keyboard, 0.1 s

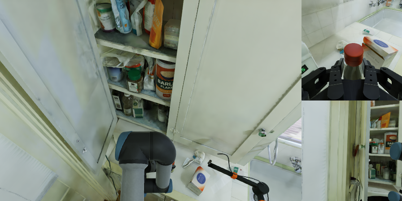R 136 1099 407, 82 51 26, 30 0 -95, 35. Camera 1332, 0 75 66, 100 0 0

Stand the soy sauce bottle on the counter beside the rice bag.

> d29 f26 s3 e5 x34
